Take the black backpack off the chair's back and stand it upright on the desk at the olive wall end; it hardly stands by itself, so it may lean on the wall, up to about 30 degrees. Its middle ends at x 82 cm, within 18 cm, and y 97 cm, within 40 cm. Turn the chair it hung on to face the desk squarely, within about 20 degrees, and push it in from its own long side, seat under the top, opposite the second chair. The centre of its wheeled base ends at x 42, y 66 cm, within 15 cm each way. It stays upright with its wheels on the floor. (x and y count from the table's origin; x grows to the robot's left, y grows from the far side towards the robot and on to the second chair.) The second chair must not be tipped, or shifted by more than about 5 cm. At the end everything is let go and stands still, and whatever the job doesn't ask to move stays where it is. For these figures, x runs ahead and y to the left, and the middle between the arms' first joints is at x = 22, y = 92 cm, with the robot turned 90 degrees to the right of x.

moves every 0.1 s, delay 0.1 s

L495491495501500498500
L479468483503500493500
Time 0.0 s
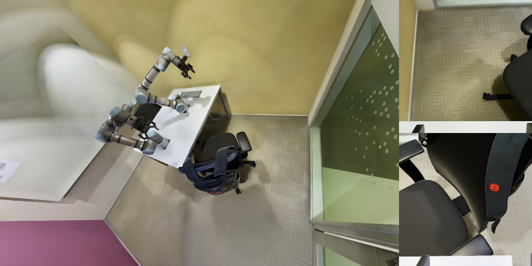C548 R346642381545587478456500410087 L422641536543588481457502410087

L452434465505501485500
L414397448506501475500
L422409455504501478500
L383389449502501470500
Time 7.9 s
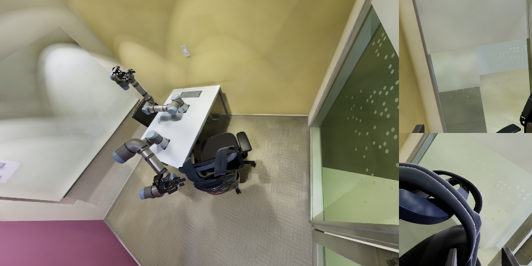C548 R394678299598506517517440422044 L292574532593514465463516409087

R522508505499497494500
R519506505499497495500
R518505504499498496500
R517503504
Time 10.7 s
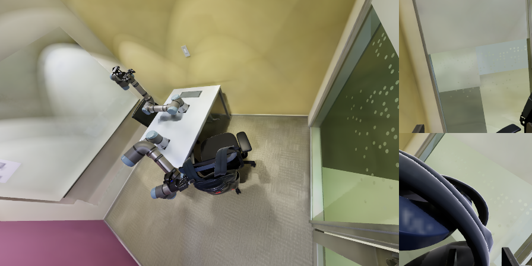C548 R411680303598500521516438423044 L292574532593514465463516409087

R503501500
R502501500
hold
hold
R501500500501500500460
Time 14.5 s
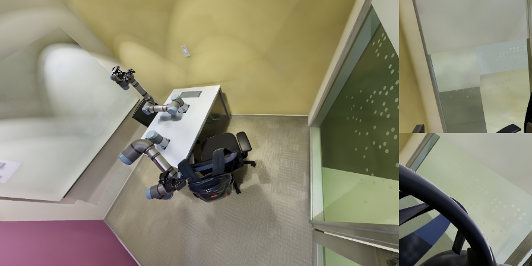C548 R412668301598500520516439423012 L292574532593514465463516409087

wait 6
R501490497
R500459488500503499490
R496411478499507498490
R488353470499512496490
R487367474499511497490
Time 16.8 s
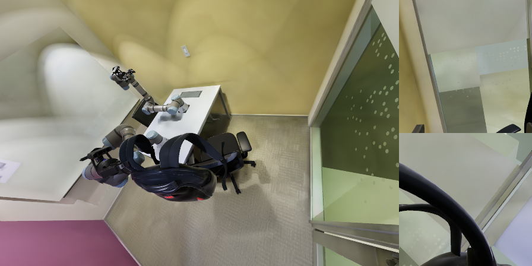C548 R392567295599490493488438422012 L292574532593514465463516409087

R438369540500510494490
R445387537500509495490
R457415530500507496490
R457422532500507496490
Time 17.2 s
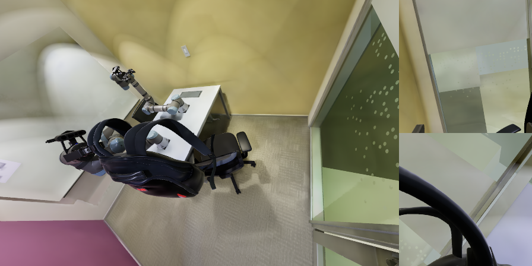C548 R380541302598486485480439423012 L292574532593514465463516409087

R463436528500505497490
R471450523500504497490
R479465516500503498490
R488480510
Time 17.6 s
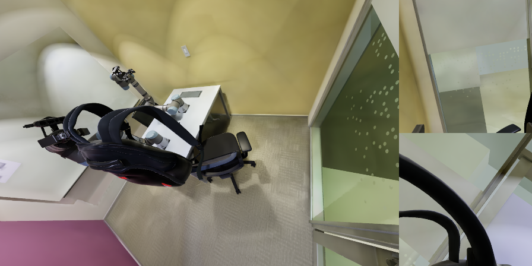C548 R372528308597484482475440424012 L292574532593514465463516409087

R493489506
R496493504
R497495503
R498497502
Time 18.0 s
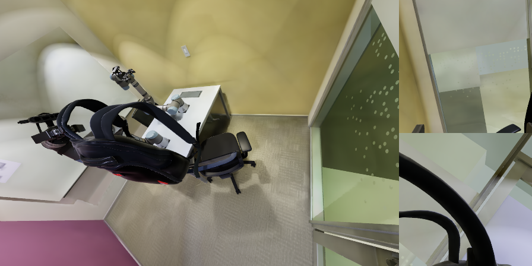C548 R371525309597483480474440424012 L292574532593514465463516409087

R499498501
hold
hold
hold
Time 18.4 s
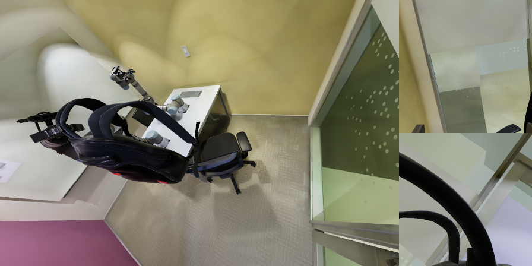C548 R371525309597483480474440424012 L292574532593514465463516409087

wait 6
R504502500
R512503502499499500490
R524504505
R541506510498498499490
R558508516498497498490
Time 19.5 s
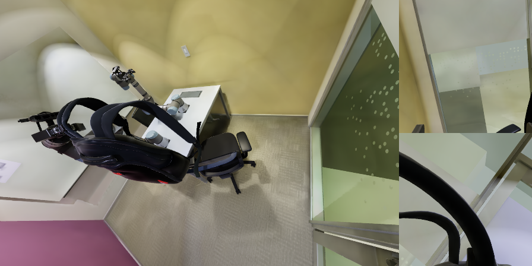C548 R374525310597483481475439425012 L292574532593514465463516409087

R576510524498497497490
R593513534498496497490
R608516546498496496490
R621520560498495496490
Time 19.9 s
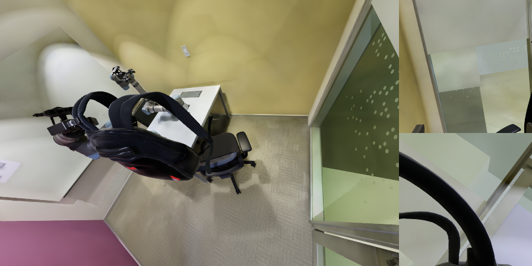C548 R393528316597480484475438425012 L292574532593514465463516409087

R596516551498496497490
R603518564498495497490
R610521580498495496490
R588517567499496497490
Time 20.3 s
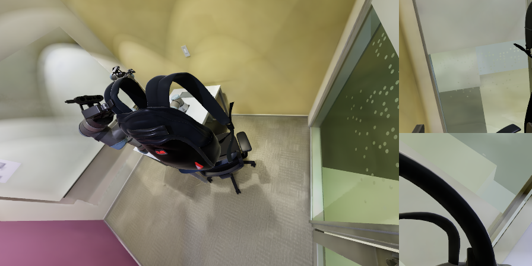C548 R419532330597477489476438425012 L292574532593514465463516409087

R599521587499495497490
R606525609499495497490
R585521591500496497490
R593525616500495497490
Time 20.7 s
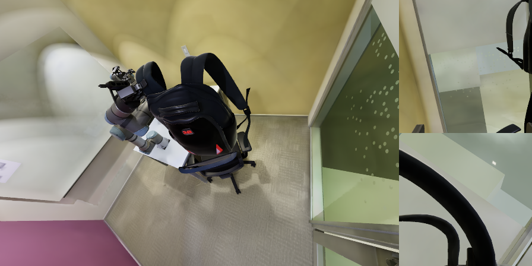C548 R443537351596474493478438425012 L292574532593514465463516409087

R566519589500496498490
R574525617500495498490
R555519591500497498490
R563526624500496498490
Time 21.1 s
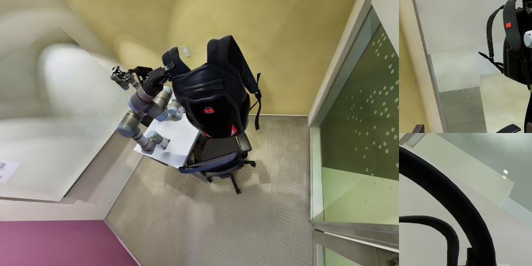C548 R459541372596473496479438424012 L292574532593514465463516409087

R546520598500497499490
R551527633501495499490
R537522604501496499490
R539529640501495499490
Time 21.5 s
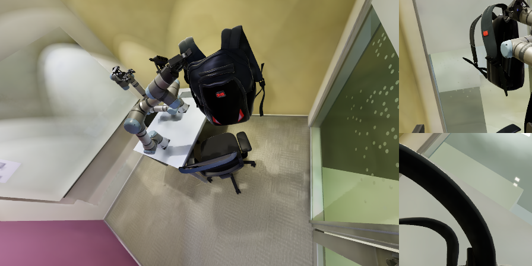C548 R474548402596471499481439423012 L292574532593514465463516409087

R528523610501496499490
R526531646501495500490
R518524614501497500490
R512533649501496500490
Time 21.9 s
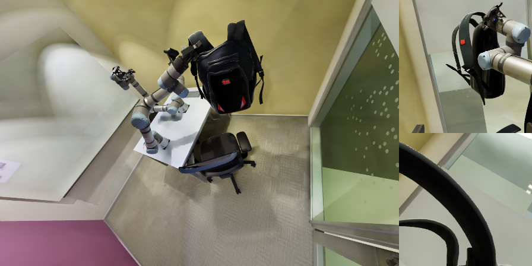C548 R481553428596471502483439422012 L292574532593514465463516409087

R507526615501497500490
R498534649501495501490
R495527615501496501490
R483535648501495501490
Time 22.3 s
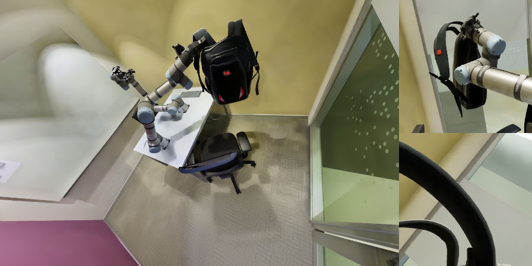C548 R483560460595471505486440421012 L292574532593514465463516409087

R484527614500496501490
R470535644501495502490
R475528610500496501490
R459536638501496502490
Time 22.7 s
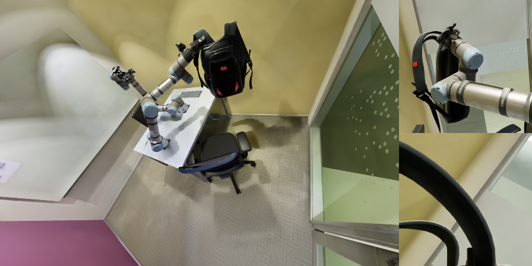C548 R480567491595471509489440421012 L292574532593514465463516409087

R466528605500497502490
R448536630500496503490
R457529599500497502490
R439536620500495503490
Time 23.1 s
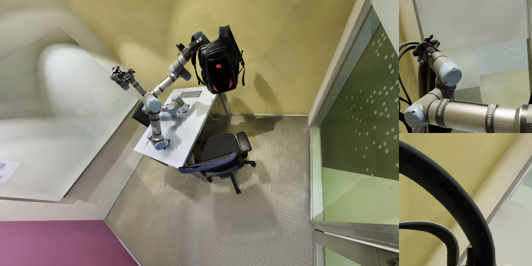C548 R470575524596473512493440420012 L292574532593514465463516409087

R451528591500496502490
R434535610500496503490
R448528583500497502490
R430534598500496503490
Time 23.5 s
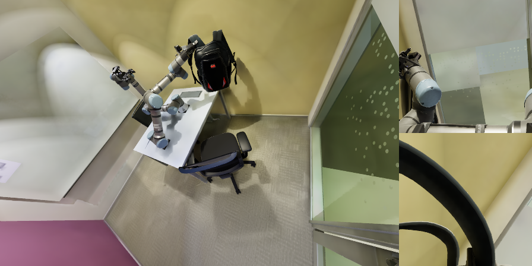C548 R457583548596475515497440420012 L292574532593514465463516409087

R415539607500495504490
R428533587500496503490
R417536591499496504490
R412537587499496504490
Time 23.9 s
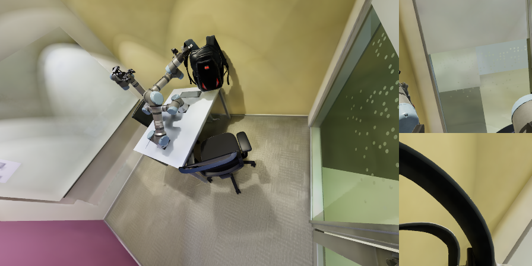C548 R441590569596477518501441420012 L292574532593514465463516409087

R430529567499497503490
R426530565499496503490
R428529559498496503490
R430528554498497503490
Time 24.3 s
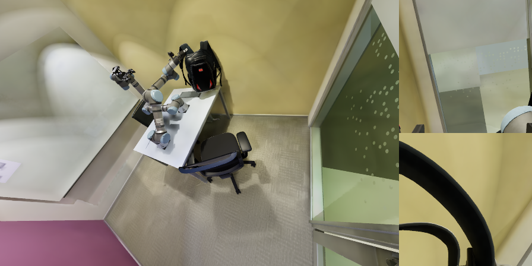C548 R423597587596480521505440420012 L292574532593514465463516409087

R437525547498497503490
R451519535499498502490
R467513523
R480508514
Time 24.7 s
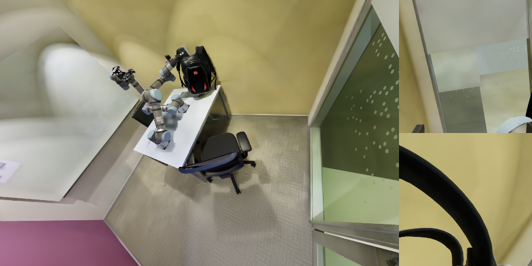C548 R407603599596482523508439421012 L292574532593514465463516409087

R489505507
R494503504
R497501502
R498501502
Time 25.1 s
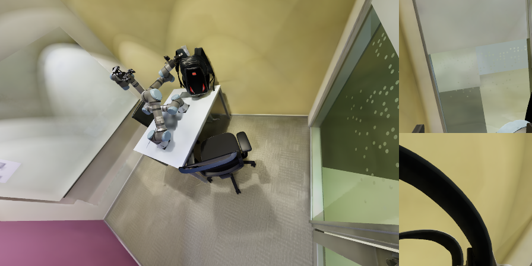C548 R405604600596483523508439421012 L292574532593514465463516409087

R499501501
hold
hold
hold
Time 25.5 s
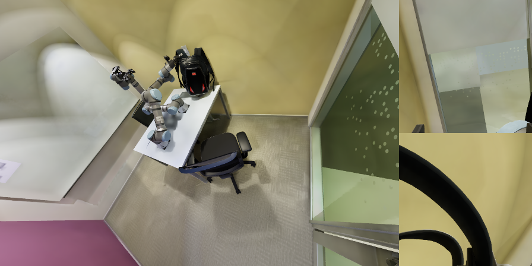C548 R405605601596483524509439421012 L292574532593514465463516409087

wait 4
R500510505
R498531512501500497490
R497543516501500496490
R497538514501500496490
R497527511
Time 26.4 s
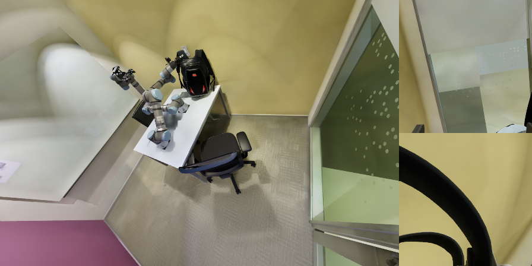C548 R405610602595481523507439421012 L292574532593514465463516409087

R498515506
R498507504
R499503502
R499502502
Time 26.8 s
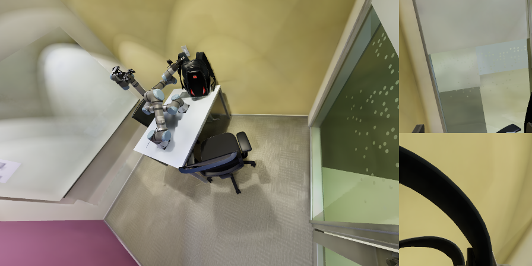C548 R404615604595479523506439421012 L292574532593514465463516409087

hold
hold
R497502506500499501540
R495504510501498502540
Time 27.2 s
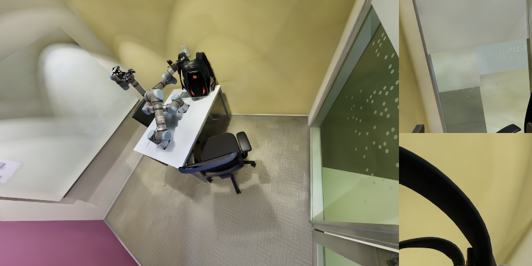C548 R404616605595479524506440421012 L292574532593514465463516409087

R493505515501498503540
R492507518502497504540
R491508520501498504540
R491509520501498504540
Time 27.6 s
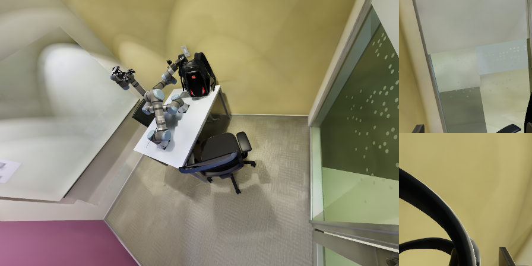C548 R402616608595480525509441420045 L292574532593514465463516409087

R491509520501498504535
R492509519501498504535
R492509520502498504527
R492509520502498504512
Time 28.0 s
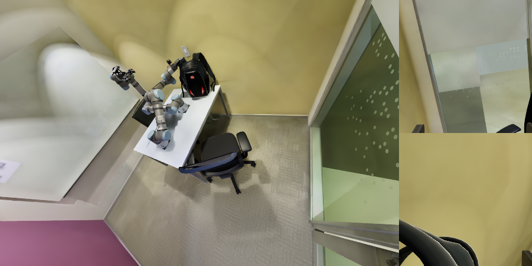C548 R400619614595483527513442419085 L292574532593514465463516409087

R491510520502498504500
R491510520501497504500
R491510520501497504500
R491510520501497504500
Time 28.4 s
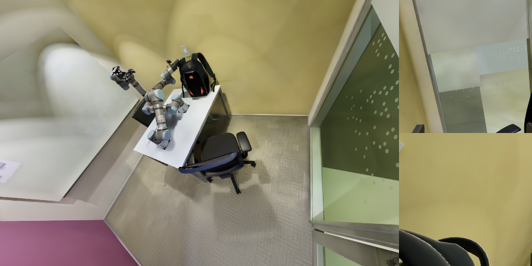C548 R397620619595486529517444419087 L292574532593514465463516409087

R491510521501497504500
R492509520501498504500
R492509520501498504500
R492509520501498503500
